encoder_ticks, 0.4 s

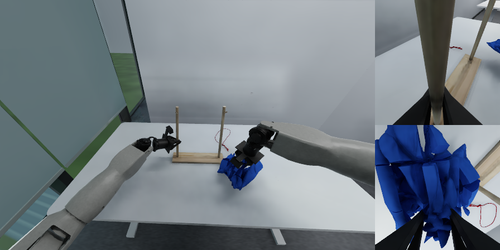R joints -79 -60 87 115 12 -19 80, 528 -210 169, 15 0 -99, 80 59 13, 38. L joints 30 41 -35 -91 38 23 32, 690 115 145, 52 -78 -34, -83 -55 0, 14. Torso joints -415. Base. Camera 153 61 654, 81 0 -58, 0 -100 0
1150,1360,3041,3352,2190,1834,2959,38,2386,2513,1648,1007,2480,2308,2413,14,-415,0,0,2048

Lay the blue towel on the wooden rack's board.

1145,1420,3046,3352,2205,1801,2969,0,2386,2513,1649,1007,2480,2308,2413,0,-415,0,0,2048
